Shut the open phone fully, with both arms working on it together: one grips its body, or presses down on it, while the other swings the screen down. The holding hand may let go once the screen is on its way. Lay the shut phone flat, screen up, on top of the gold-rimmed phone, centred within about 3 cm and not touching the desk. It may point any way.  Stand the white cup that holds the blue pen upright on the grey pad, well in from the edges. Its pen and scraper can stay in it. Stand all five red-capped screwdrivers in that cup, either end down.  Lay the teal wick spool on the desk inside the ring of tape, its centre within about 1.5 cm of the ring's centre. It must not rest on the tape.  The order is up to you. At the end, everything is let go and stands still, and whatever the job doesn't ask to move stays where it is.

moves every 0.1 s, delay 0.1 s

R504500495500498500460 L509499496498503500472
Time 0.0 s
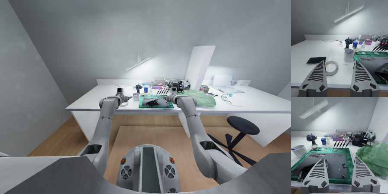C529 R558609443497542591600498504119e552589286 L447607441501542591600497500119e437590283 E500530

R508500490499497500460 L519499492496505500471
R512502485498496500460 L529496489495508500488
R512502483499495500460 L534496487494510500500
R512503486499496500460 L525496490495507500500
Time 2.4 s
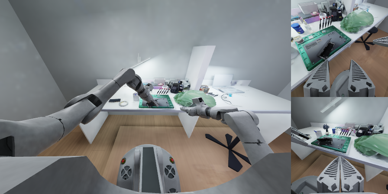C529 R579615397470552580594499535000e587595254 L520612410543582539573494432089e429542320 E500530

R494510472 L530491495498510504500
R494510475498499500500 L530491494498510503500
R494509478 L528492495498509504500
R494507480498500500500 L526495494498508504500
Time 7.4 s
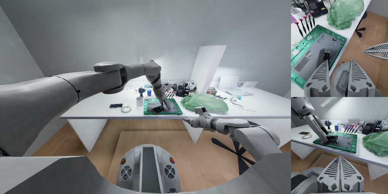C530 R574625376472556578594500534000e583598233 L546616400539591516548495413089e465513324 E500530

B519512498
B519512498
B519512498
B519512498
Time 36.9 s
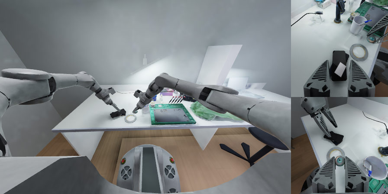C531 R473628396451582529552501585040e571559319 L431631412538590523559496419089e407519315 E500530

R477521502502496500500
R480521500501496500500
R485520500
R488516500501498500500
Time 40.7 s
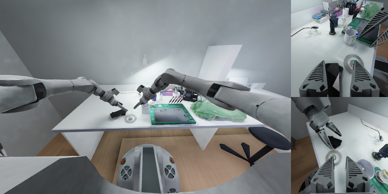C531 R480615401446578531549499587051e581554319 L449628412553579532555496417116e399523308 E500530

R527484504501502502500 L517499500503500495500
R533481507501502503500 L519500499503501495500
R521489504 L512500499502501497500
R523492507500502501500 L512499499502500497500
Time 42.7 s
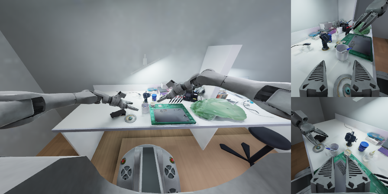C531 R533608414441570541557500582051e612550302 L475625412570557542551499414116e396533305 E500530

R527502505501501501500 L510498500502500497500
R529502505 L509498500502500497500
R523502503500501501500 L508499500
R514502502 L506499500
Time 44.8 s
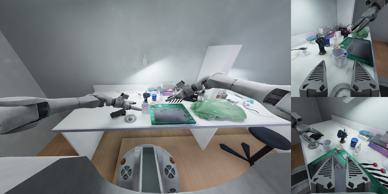C531 R552609418440567544559500580051e615551298 L484625413574550544551500414116e398539305 E500530

L524516513
L517511508
L515509506
L514510509
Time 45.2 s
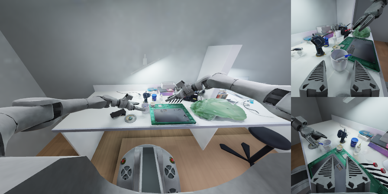C531 R552609417440567544559500580051e615551298 L492630417574550544551500414117e404542310 E500530

L515511508
L513509506
L508505503
L506504503
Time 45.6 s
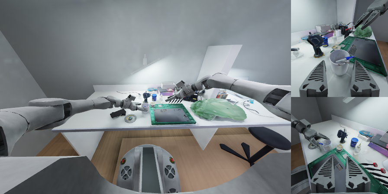C531 R552609418440567544559500580051e615551298 L497633420574550544551500414117e410545313 E500530

L505505503
L506505502
L506504502
L506504502
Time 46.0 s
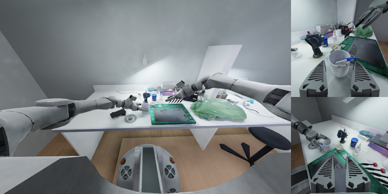C531 R552609418440567544559500580051e615551298 L499635422574550544551500414117e413546315 E500530

L506504502
L506504502
L503502500
hold
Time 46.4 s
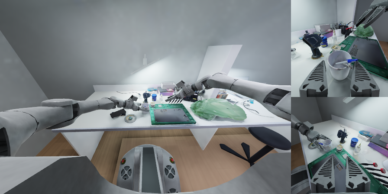C531 R552609418440567544559500580051e615551298 L501636423574550544551500414117e416547316 E500530

hold
hold
hold
L500500499500501499460
L500500500500500499460
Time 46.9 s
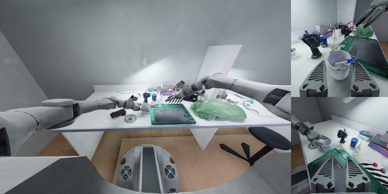C531 R552609418440567544559500580051e615551298 L501636423575550544551500414107e416547316 E500530

L500501501500500500470
L500501500500500500474
L500501500500500500474
L500501500500500500474
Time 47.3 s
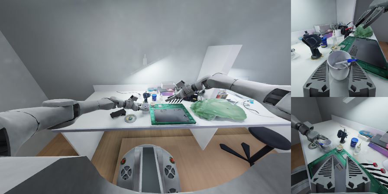C531 R552609418440567544559500580051e615551298 L501636423575550544551500414093e416547316 E500530

L499491500
L500481500
L499470502
L499464504
L499474505
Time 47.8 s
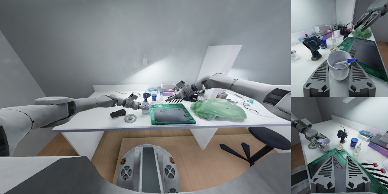C531 R552609418440567544559500580051e615551298 L501630421575551543550500413093e412544315 E500530

L500486505
L501494504
L501494503
L501494503
L501495503
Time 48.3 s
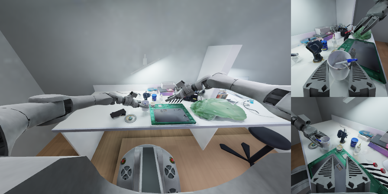C531 R552609418440567544559500580051e615551298 L501626422575550543550500414093e410541314 E500530

L501497502
L500498501
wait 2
R503502503499505502495 L507497498500499500490
R506504506499509503495 L513494495500498500490
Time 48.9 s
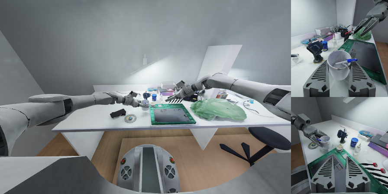C531 R552608418441567545560500580050e615551298 L501625422575550544551500414093e410541314 E500530

R509510505497512503495 L522495490499498500490
R510511505497512503495 L526496489499497500490
R511511506497513504495 L531498487499497500490
R512512507497514504495 L534500486500496501490
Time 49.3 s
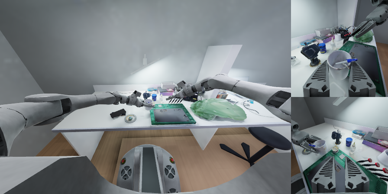C531 R555609423446564555574505567041e616553295 L512622420572549548556500417093e409540314 E500530

R509512503497511503495 L527502487
R508512503497511503495 L528503485499499500490
R510511506497513504495 L531504487499497500490
R508512503497511503495 L529504486499498500490e507513501
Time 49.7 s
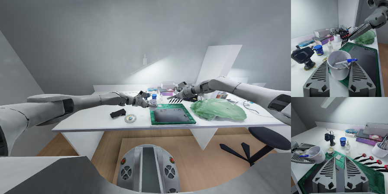C531 R559611426452563561583510555034e616555293 L521621417570549552559501420093e410541314 E500530

R508512503497511504495 L530505486499498500490e509514501
R510511506498513505495 L533510485499497501490
R508511504498511503500 L530507485498498500490
R507511504498511504500 L531504487499498500490
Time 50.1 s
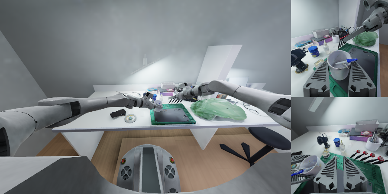C531 R563613429461562568591516538026e616558291 L535621413567549555563500423093e415546316 E500530

R508510507499513505500 L534505488499497501490
R506511505499511504500 L531504487499498500490
R505511504499511504500 L531503488500498500490e519515502
R508510507499513505500 L534505488499497500490
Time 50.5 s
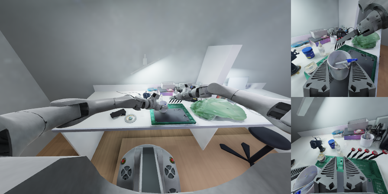C531 R567615432468560573595521524026e615561290 L544621411564550558567500426093e421549318 E500530

R506510505499510504500e492515498 L531508487499498500490
R506510505499511505500e491516498 L531507489499498500490
R507517503498513505500 L531505491499497500490
R505513503499510504500 L527504490
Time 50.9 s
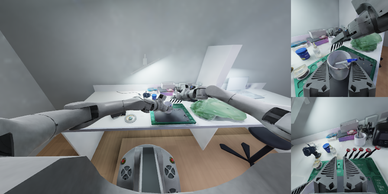C531 R571616436477558578596527507026e613566289 L556622408561550561571500429093e430553319 E500530

R504509504499509504500 L522506491500498501490
R505509504499509504500 L518509494
R504509503500508504500 L518510492499499500490
R503508501499506503500 L512507495
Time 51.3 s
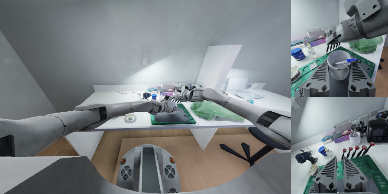C531 R573618438485557581595532495026e611569289 L565624406559550563573500431093e438555320 E500530

R502507500499505502500 L507507496
R502506501500505502500 L503509498
R501507501499504502500 L502511498
R500507500499503502500 L503510497e504509496
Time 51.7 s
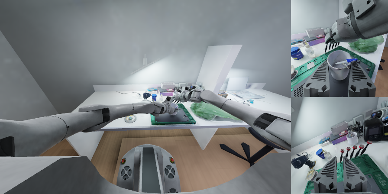C531 R575619440489556582593535489026e609571289 L567626406559550563574499432093e441557320 E500530

R502505501499504502500 L504509497e504509496
R503505501499504502500 L503512495
R501505500499503502500 L502510495
R500506498 L502506497
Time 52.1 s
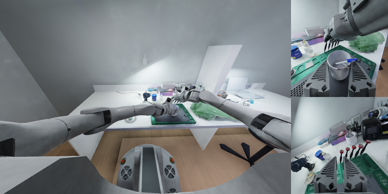C531 R575620441492556583592537485026e608572290 L568629406559550563574499432093e442559319 E500530

R500506498 L502503498
R500505498 L502503497
R500504498 L501502497
R499504498 L501502497
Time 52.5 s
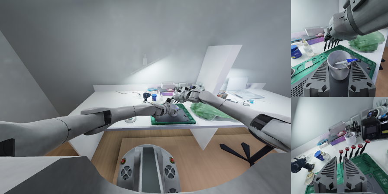C531 R575620441492556583591537484026e607573290 L568629406559550563574499432093e443559319 E500530

R500504498 L501502498
R500502499 L501502499
hold
hold
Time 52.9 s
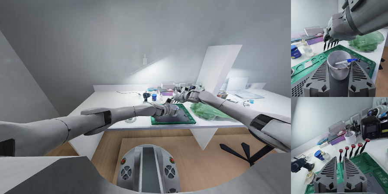C531 R575621440492556582591537483026e607573290 L568630405559550563573500432093e443560319 E500530

hold
R500502503 L500501499500499500526
R500504507 L500501499500499500526
R498504510 L495497495500500501522
R497504512 L490492491500500501505
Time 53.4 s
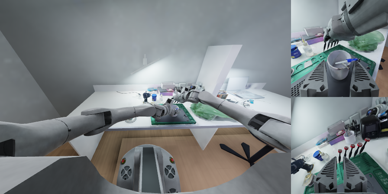C531 R576622442493557582591538482026e606573291 L568630405559550563573500432115e442560318 E500530

R497504514 L483488486
R498504516 L480485483
R498502510 L486493489
R497500507 L487495490
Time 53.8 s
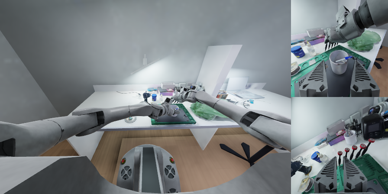C531 R576625447493557582591538482026e602573295 L563624399559550563573500432117e434559317 E500530

R497502507 L486492488500498500500
R498502507 L486492488
R498501506 L489496489
R498500504 L493498494
